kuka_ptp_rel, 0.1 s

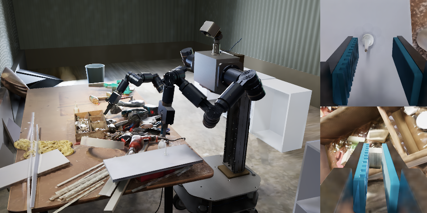R joints 160 -99 40 42 23 -70 -111, 699 -233 142, 60 6 -80, -36 -87 -33, 10. L joints -146 -75 136 -95 -49 117 -48, 492 343 209, 12 -2 -99, -10 -99 0, 27. Camera 994 1677 881, -32 -88 -34, -94 34 0

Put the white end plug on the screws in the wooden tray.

R: PTP_REL {A1 -0.03, A2 0.33, A3 0.14, A4 -1.39, A5 -0.80, A6 1.36, A7 -4.85}
R: GRIP(4.3)
L: GRIP(25.2)
